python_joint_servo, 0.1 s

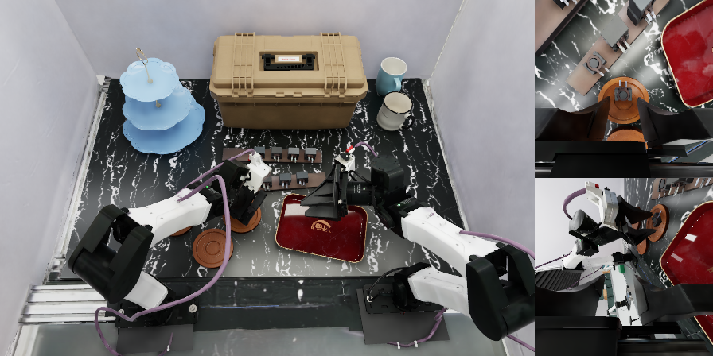R joints 21 66 25 16 -55 68, 193 -68 171, 21 95 -24, 1 -25 -97, 58. L joints -37 87 44 -13 4 5, 259 90 38, 41 -40 -82, -69 -72 1, 54. Camera -164 50 946, 49 -3 -87, -5 -100 0
right.servo_j([0.365, 1.150, 0.438, 0.283, -0.962, 1.178])
right.gripper.move(0.058)
left.servo_j([-0.649, 1.518, 0.769, -0.226, 0.070, 0.089])
left.gripper.move(0.054)

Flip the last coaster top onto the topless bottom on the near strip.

right.servo_j([0.365, 1.150, 0.438, 0.283, -0.961, 1.178])
right.gripper.move(0.059)
left.servo_j([-0.651, 1.538, 0.767, -0.200, 0.069, 0.089])
left.gripper.move(0.055)
